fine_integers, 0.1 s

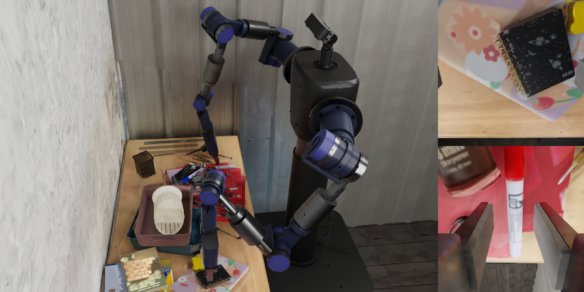R 319 -235 62, -24 0 -97, 0 -100 0, 26. L 418 464 142, 2 -2 -100, 0 -100 2, 90. Camera 492 1497 1333, -9 -82 -56, -99 10 0
31907,-23499,6192,-31156,39,3768,2650,41777,46418,14212,31205,7,238,8965

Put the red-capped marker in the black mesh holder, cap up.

31863,-23608,6207,-31124,-158,3972,2629,41585,46503,14019,31208,9,218,8962
